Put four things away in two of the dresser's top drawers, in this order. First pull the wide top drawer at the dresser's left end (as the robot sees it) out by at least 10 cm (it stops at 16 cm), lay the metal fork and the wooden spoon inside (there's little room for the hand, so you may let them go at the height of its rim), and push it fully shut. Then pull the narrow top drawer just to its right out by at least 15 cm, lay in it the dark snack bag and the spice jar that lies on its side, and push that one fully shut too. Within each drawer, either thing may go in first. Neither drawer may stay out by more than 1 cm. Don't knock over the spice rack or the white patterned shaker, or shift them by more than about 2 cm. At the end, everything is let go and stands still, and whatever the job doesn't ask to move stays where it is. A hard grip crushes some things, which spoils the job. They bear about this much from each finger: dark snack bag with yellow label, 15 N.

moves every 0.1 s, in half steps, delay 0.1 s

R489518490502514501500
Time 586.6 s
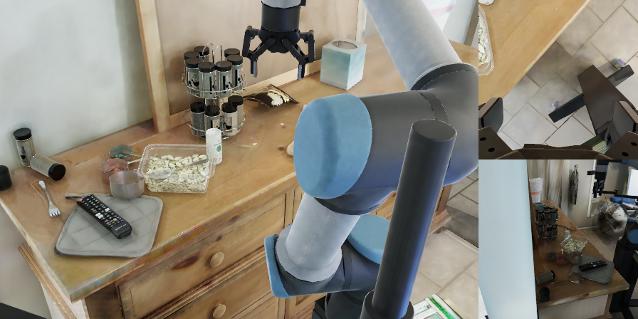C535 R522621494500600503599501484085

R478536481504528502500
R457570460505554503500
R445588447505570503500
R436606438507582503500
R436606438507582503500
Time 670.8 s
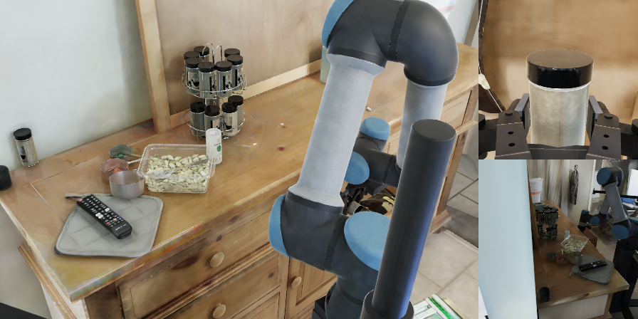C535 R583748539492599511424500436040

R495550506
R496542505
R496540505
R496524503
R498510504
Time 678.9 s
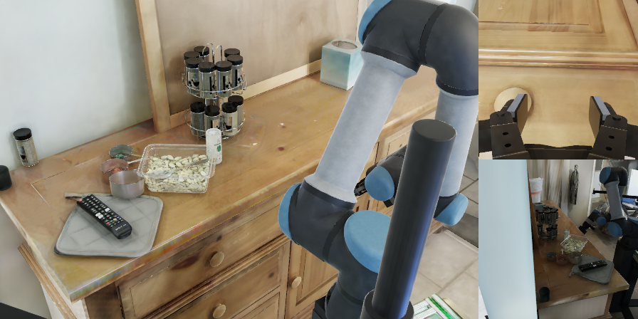C535 R584736544460579546424499435054

R500498500500500500525
R500500500500500500513
hold
hold
hold
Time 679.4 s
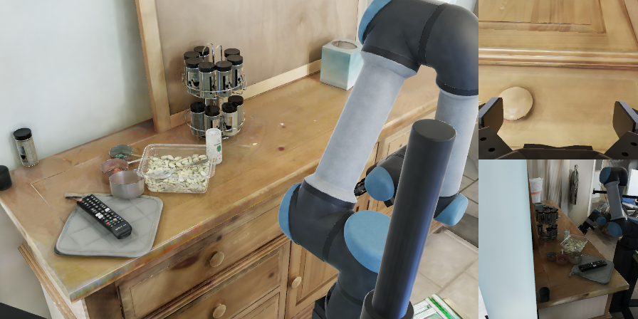C535 R584736544461579547423500436085

hold
hold
hold
hold
hold
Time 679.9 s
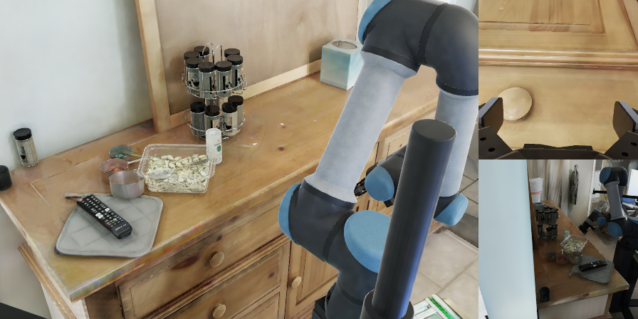C535 R584736544460579547423500436085

hold
hold
hold
hold
hold
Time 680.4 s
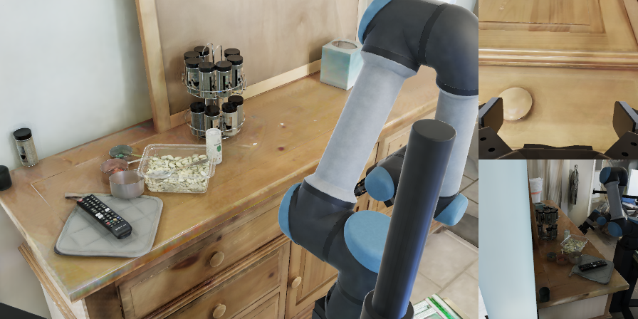C535 R584736544461579547423500436085

hold
hold
hold
hold
hold
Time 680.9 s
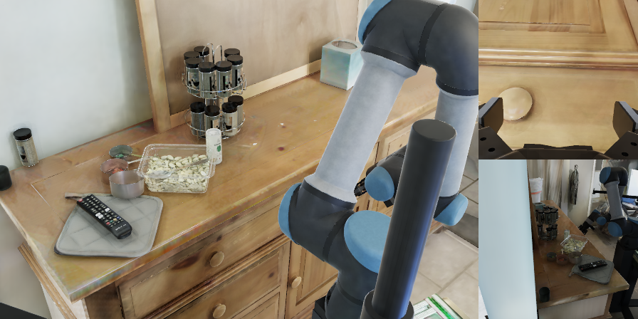C535 R584736544461579547423500436085

done
